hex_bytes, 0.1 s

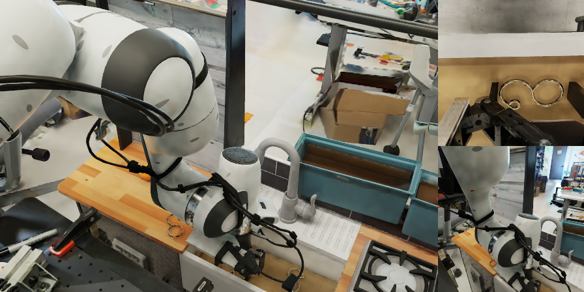R 33 857 552, -2 100 -9, -85 3 52, 79. Camera 882, 0 65 76, 100 0 0

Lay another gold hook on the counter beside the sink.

8097FA804800800800934
